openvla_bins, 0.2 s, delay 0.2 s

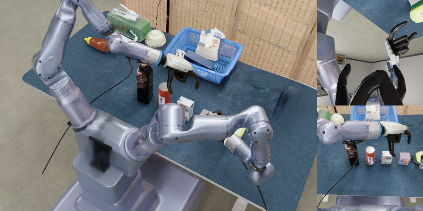R 251 59 1338, 32 6 95, -86 -40 32, 87, tips -37 80 129, -49 151 135, -46 76 90, -56 72 72, -63 75 50. L 92 -60 1252, 19 98 -6, 97 -18 15, 89, tips 30 77 130, 44 151 136, 39 78 83, 46 79 64, 56 80 46. Camera 1207, 0 -64 -77

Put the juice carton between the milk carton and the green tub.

137 136 120 127 128 128 254 128 128 128 128 129 128 128 128 128 128 128 128 128 128 128 128 128 128 128 128 128 254 128 128 128 128 128 128 128 128 128 128 128 128 128 128 128
